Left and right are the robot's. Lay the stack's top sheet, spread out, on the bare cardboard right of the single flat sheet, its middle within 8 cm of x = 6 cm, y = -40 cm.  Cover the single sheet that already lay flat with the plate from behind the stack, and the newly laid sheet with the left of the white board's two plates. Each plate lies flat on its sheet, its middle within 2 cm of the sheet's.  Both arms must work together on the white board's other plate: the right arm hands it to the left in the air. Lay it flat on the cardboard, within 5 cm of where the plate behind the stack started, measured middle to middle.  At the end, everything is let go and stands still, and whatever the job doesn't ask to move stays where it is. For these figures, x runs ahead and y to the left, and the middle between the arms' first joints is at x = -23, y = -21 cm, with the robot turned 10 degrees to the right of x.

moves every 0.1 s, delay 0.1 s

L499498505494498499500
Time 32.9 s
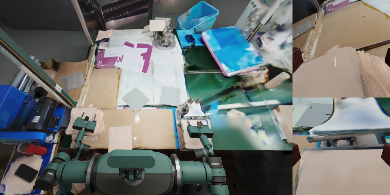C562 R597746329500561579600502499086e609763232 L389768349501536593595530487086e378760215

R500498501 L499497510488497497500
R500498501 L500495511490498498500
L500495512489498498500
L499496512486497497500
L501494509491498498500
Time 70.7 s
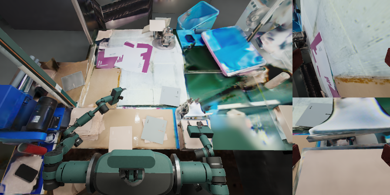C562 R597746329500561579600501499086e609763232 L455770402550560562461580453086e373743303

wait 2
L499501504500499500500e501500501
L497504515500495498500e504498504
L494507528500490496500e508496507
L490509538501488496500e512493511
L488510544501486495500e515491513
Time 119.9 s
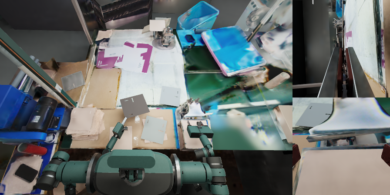C562 R597746329500561579600501499086e609763232 L464762337540512591494599490002e375764228

L466523451497502507499e446477476
L463520443497504507499e438468476
L464513441496505506499e437461482
L468505443496506505499e442459489
L475498451497506503499e451461496
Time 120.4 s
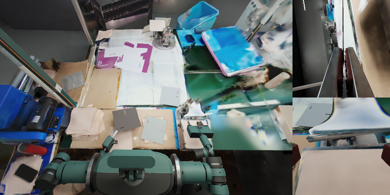C562 R597746329500561579600501499086e609763232 L446769309544521587483597485002e350751220

L482496462498506501499e463468501
L490496477499504501499e478480502
L497499490e492492501
hold
hold
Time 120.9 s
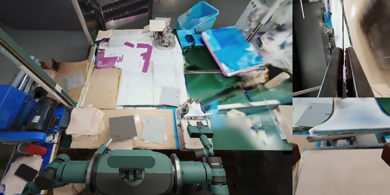C562 R597746329500561579600501499086e609763232 L441768298548523584480597484002e336739220

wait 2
L499502498e497498502
L495507492499502499499e491493506
L490512484499503499499e483486511
L487516477499505500499e479482516
L485516474498507499499e477479519
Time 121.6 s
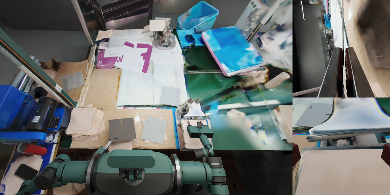C562 R597746329500561579600501499086e609763232 L438772292552524582482597483002e331735224

L483515473498507498499e478478521
L484512474499507498499e482480520
L487509479499507498499e486484517
L492505487499504499499e492489511
L497502496e497496505
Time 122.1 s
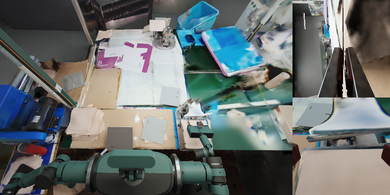C562 R597746329500561579600501499086e609763232 L430779281562524575483597482002e323726232

hold
hold
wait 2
L499506500496500503499
L499511499493500506499
L500511499492500506499
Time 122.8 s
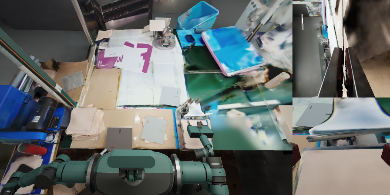C562 R597746329500561579600501499086e609763232 L430780281561530574480595478002e322725231

L500511499493500506499e501493481
L500510499493500506499e502493476
L499510497493500505498
L499509498494500504497
L500508499495500504497e503498487
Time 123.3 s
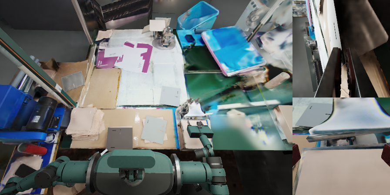C562 R597746329500561579600501499086e609763232 L430785281557544569470590468004e323723225

L500507499495500503497e504499484
L500506499495500503496
L500506499496500503496
L500505499497499503496
L499505500497499503496
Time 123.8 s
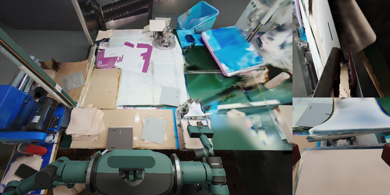C562 R597746329500561579600501499086e609763232 L430788281554552566464585462006e324723221

L499504500497500501495
L500503500497500501495
L500504500498500502495e505501488
L500504500498500502495e506501487
L500504499497500502495
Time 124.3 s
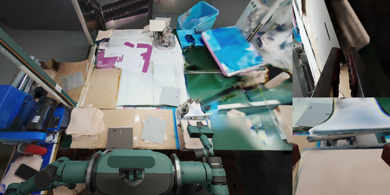C562 R597746329500561579600501499086e609763232 L430790281552557563461582458006e325724219

L500504499497500502495
L500504499497500502494
L500504500497499502494
L500504500497499502494e506503490
L499504500497500502494e506502489
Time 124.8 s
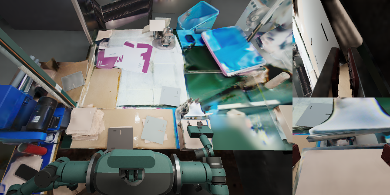C562 R597746329500561579600501499086e609763232 L430792280550562560458578454007e327725217

L499503499
hold
hold
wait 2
L499500499500500500514
L498500497500500500514
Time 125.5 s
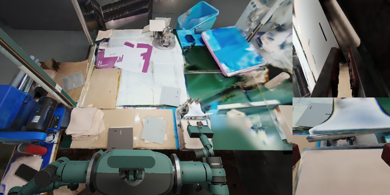C562 R597746329500561579600501499086e609763232 L430793280549564559457577452013e328725214

L497500496500500500507
L496499496
L497499496e500494494
L497499496e500495493
L497500496
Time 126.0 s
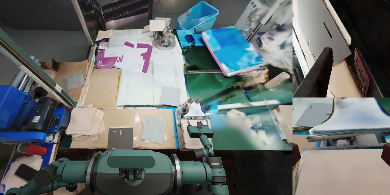C562 R597746329500561579600501499086e609763232 L428793278549564559457576452021e327723213

L498500496
L498499497
L498499498
L498495498
L498490497
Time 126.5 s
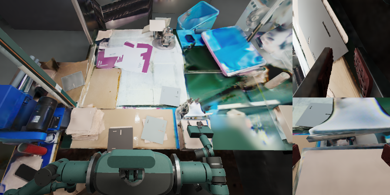C562 R597746329500561579600501499086e609763232 L427792276549564559457577452021e326721212

L499493498
L499498499
hold
hold
hold
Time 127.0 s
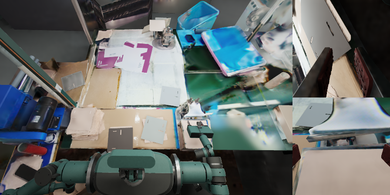C562 R597746329500561579600501499086e609763232 L426790276549564559457577452021e325719212

hold
L500494499500500500540
L500488499500500500540
L499486498500500500540
L499486498500500500533
L499490499500500500516
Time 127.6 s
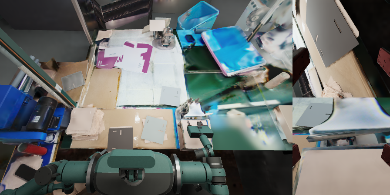C562 R597746329500561579600501499086e609763232 L426784276549564559457577453082e324716212

L499490499
L499487498
L499486498
L500487498
L500490498
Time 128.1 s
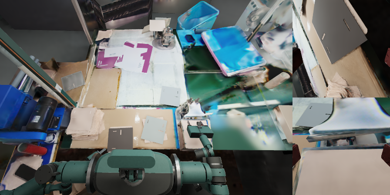C562 R597746329500561579600501499086e609763232 L425778275549564559457577453086e323713212

L500496499
hold
hold
hold
R498502501500501501500e497501501
R491506505499504505500e490503506
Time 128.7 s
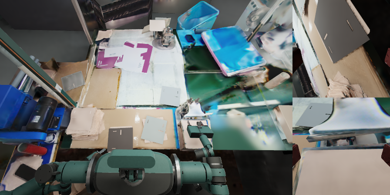C562 R597746329500561579600502499086e607764234 L425777275549564559457577452086e323712212

R480511509498507509500e481506514
R470512513497510512500e472507519
R462510515497512514500e465507525
R455505516499513515500e461504524
R451500515500513515500e460502523
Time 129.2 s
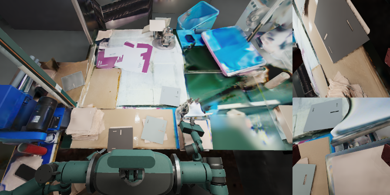C562 R581751336501564577595524478086e594766242 L425777275549564559457577452086e323712212

R450493513502513514500e460499524
R452487511503511512500e462497522
R459485508503509510500e467495519
R469486505503507508500e475495515
R481490503502504504500e485497508
